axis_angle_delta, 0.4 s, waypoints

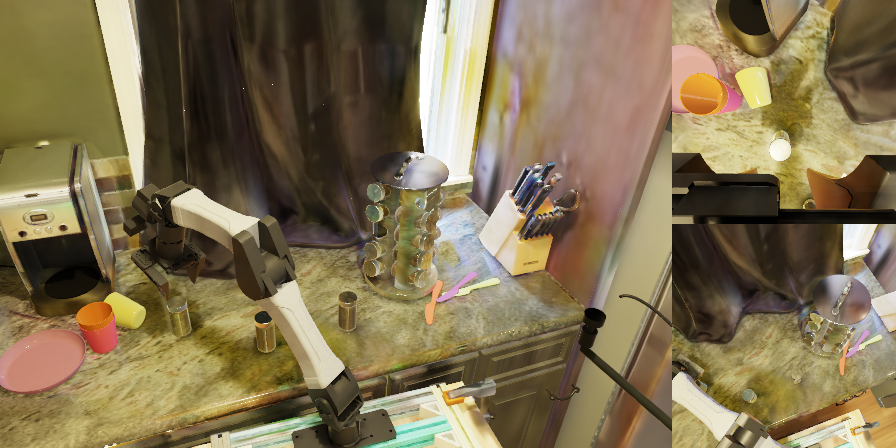R 379 269 143, 28 19 -94, 58 -82 0, 74. Camera -654 214 955, 80 -24 -55, -29 -96 0

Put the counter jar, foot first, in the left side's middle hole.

position: 0.5 0.9 -4.3; rotation: -0.61 0.79 0.11 5.7; gripper: 7.3
